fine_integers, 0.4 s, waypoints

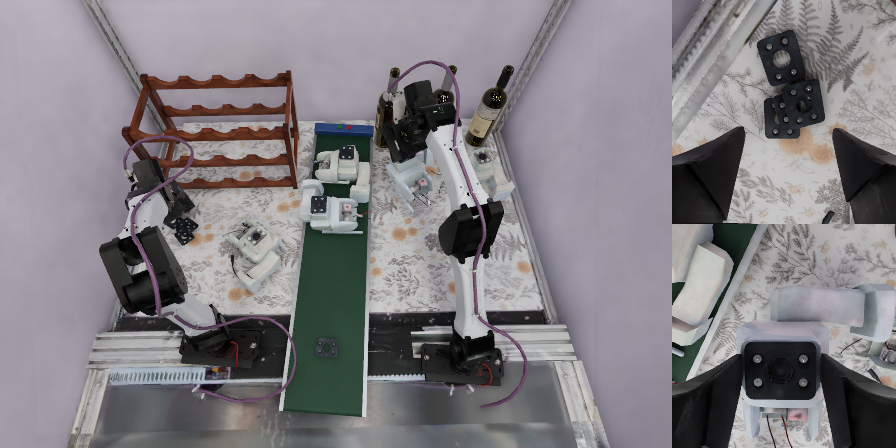R 509 -142 192, 49 21 -85, 49 -87 7, 63. L 319 493 91, 39 40 -83, 71 -70 0, 74. Camera -166 -5 987, 48 4 -88, 7 -100 0
50943,-14191,19151,-28397,-7822,-8444,6278,31857,49309,9148,-25901,-10823,-7796,7446

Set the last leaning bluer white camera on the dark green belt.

40446,-7767,27796,-26060,-11111,-9342,2147,31816,49289,9128,-25910,-10824,-7767,7452
